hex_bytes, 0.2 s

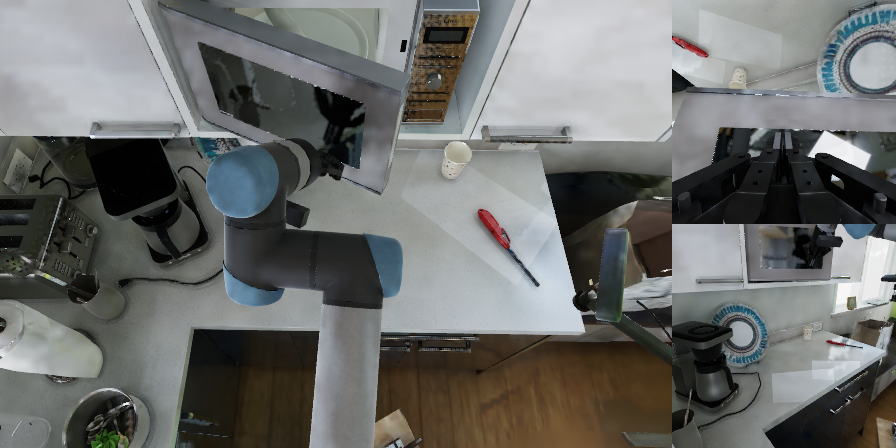R -26 608 445, 28 71 65, -92 0 40, 1. Camera 1220, 0 89 46, 100 0 0

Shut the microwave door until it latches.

7BB7E88497DC8017DBFFF
